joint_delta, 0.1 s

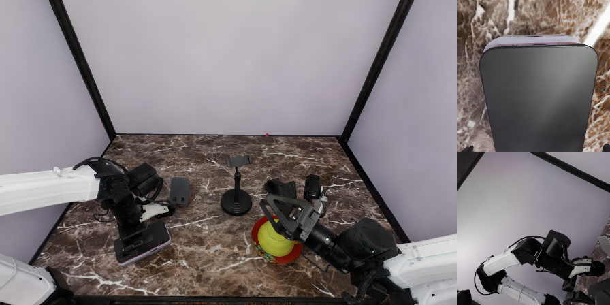R joints 75 70 15 73 13 60, 145 -84 268, 51 81 29, 50 -1 -86, 94. L joints -39 82 52 -59 0 21, 177 256 63, 1 -2 -100, -87 -50 0, 94. Camera -144 5 660, 76 0 -65, 0 -100 1

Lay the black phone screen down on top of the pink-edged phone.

R500500500500500500501 L523394534457520476501
